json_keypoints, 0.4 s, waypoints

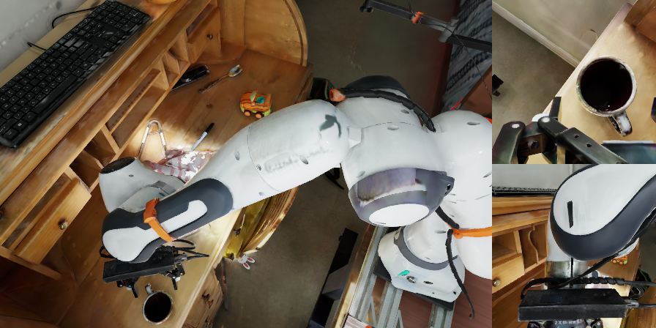R 527 401 297, -33 41 -85, 78 62 0, 88. Camera 276 424 1113, 24 -46 -86, -88 -47 0
{"arm": {"points": [566.6, 351.0, 398.9, 484.7, 366.7, 297.0, 569.4, 434.3, 296.9]}}

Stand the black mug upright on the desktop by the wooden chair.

{"arm": {"points": [551.9, 380.6, 339.1, 469.8, 399.5, 237.9, 557.2, 463.8, 237.1]}}
